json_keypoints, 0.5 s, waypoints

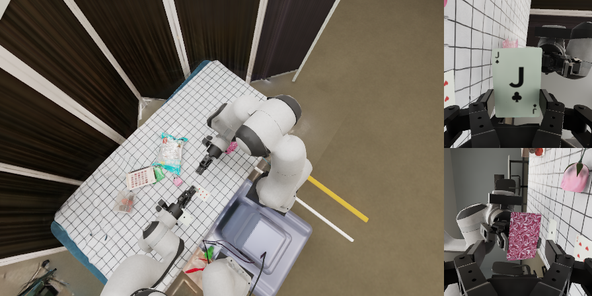R 360 -110 137, 8 99 -9, 0 -9 -100, 71. L 338 -17 119, -10 -97 -23, 7 -24 97, 52. Camera 161 -18 1190, 15 -24 -96, -85 -53 0
{"right": {"points": [349.6, -229.0, 147.8, 359.4, -105.6, 182.0, 359.6, -114.2, 91.3]}, "left": {"points": [349.6, 99.1, 146.2, 340.5, -25.6, 153.4, 335.6, -8.5, 83.7]}}

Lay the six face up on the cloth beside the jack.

{"right": {"points": [342.4, -304.3, 196.3, 352.4, -176.5, 190.1, 349.7, -212.8, 106.6]}, "left": {"points": [357.7, 97.4, 166.4, 340.3, -15.2, 117.6, 333.7, 23.7, 69.7]}}
